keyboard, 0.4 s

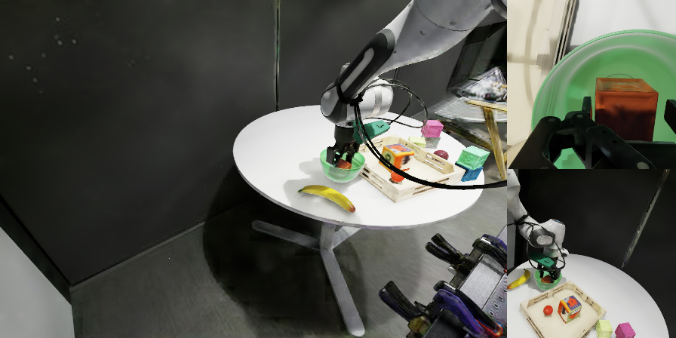R 292 494 724, 4 100 -2, -84 2 -55, 74. Camera 542, -2 56 83, 100 4 0

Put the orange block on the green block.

-
